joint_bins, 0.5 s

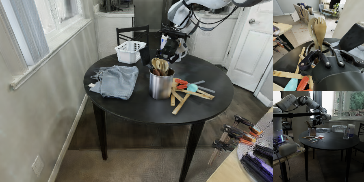R joints -7 56 -11 -73 55 82 35, 623 45 188, -29 82 -49, 94 35 4, 41. Camera 70 647 551, 65 -51 -56, -61 -79 1

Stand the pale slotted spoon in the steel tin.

128 127 129 128 126 128 128 117
